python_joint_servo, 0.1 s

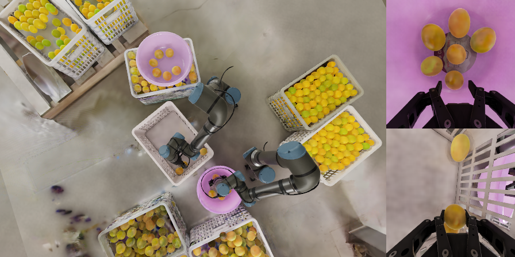R joints -58 -121 -102 -41 123 -171, 523 38 65, -24 51 -82, -35 74 57, 51. L joints -78 -80 -143 -48 89 -78, 330 232 62, 0 -1 -100, 100 0 0, 71. Camera 403 -102 1473, -4 -7 -100, -93 37 1
right.servo_j([-1.015, -2.113, -1.781, -0.713, 2.155, -2.989])
right.gripper.move(0.051)
left.servo_j([-1.364, -1.394, -2.498, -0.841, 1.548, -1.367])
left.gripper.move(0.071)

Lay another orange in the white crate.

right.servo_j([-1.006, -2.138, -1.782, -0.683, 2.154, -2.979])
right.gripper.move(0.013)
left.servo_j([-1.361, -1.432, -2.520, -0.783, 1.547, -1.365])
